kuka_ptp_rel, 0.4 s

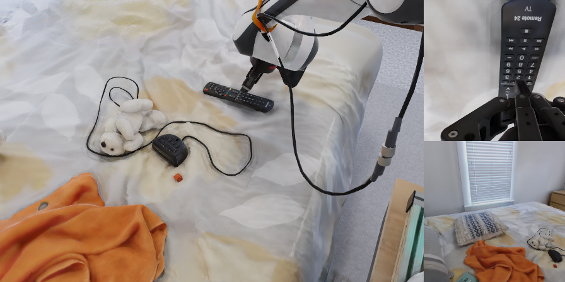R joints -42 47 6 -102 33 163 -70, 573 -414 46, 36 1 -93, -1 100 1, 0. Camera 252 423 840, 30 -59 -75, -89 -46 0

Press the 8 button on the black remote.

PTP_REL {A1 -1.07, A2 1.02, A3 0.67, A4 0.04, A5 0.15, A6 0.79, A7 -1.03}
GRIP(0.2)
